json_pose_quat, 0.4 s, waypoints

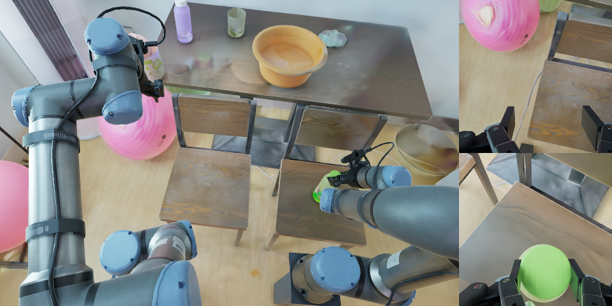R 373 -405 199, 44 24 -87, 48 -88 0, 48. L 399 279 549, 34 6 -94, 18 -98 0, 67. Camera -155 4 1180, 52 1 -85, 7 -100 3
{"right": {"position": [0.373, -0.405, 0.199], "rotation": [0.064, -0.936, -0.240, -0.250], "gripper": 0.048}, "left": {"position": [0.399, 0.279, 0.549], "rotation": [0.015, -0.981, -0.087, -0.173], "gripper": 0.067}}

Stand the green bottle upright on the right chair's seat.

{"right": {"position": [0.373, -0.404, 0.202], "rotation": [0.065, -0.936, -0.241, -0.251], "gripper": 0.075}, "left": {"gripper": 0.068}}
